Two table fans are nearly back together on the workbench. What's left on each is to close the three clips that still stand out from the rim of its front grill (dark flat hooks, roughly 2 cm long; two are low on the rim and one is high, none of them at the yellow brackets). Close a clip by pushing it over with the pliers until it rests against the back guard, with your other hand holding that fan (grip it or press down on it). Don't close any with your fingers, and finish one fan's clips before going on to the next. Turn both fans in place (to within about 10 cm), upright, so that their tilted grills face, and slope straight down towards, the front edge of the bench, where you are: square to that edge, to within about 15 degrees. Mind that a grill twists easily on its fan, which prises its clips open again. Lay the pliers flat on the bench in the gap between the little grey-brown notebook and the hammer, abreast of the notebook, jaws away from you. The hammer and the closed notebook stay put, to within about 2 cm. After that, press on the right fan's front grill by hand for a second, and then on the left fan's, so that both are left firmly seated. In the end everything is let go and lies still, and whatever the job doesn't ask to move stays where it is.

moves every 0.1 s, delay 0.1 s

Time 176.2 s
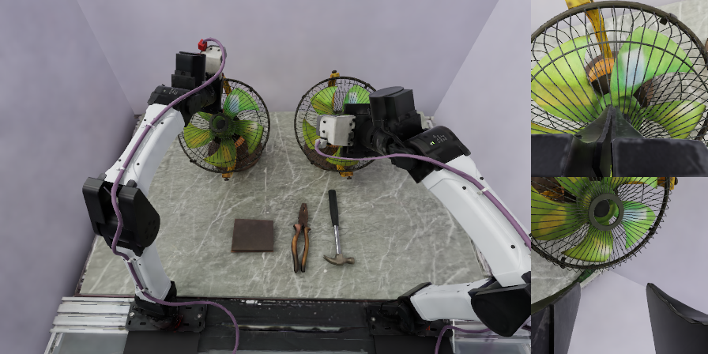C555 R557635382483555582502417556062 L466648418523555580596499473000

R499503502 L498532495489500503500
R499503502 L498532495489500503500
R499503502 L498532495489500503500
R499502502 L498532495489500503500
R499502502 L498532495489500503500
R499502502 L498532495489500503500
R499502502 L498532495489500503500
R499501501 L498532495489500503500
L498532495489500503500
L498532495489500503500
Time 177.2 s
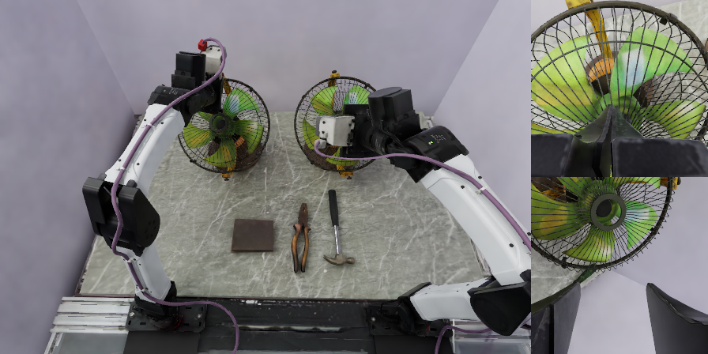C555 R557636382484556581502418557062 L466648418523555580596499473000

L498532495489500503500
L498532495489500503500
L498532495489500503500
L498532495489500503500
L498532495489500503500
L498532495489500503500
L498532495489500503500
L498532495489500503500
L498532495489500503500
L498532495489500503500
L498532495489500503500
L498532495489500503500
L498524492490500502500
L498516488491500502500
L497498479492500502514
L497481470493500502505
L496469454494500502513
L494456442498499501506
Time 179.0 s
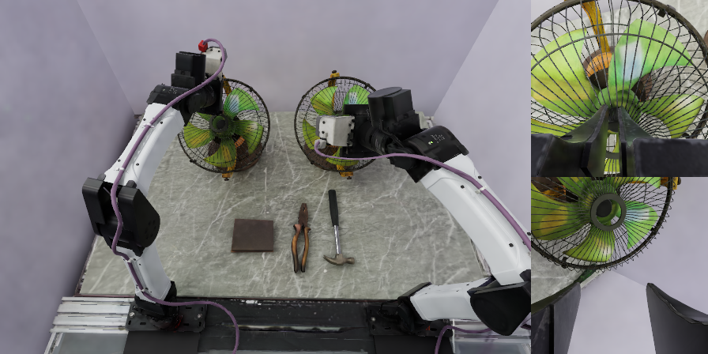C555 R557636382484556581502418557062 L466649416523559577596498473007

L495449437503499500528
L496447449507499499520
L499455450507500498514
L500468461505499498500
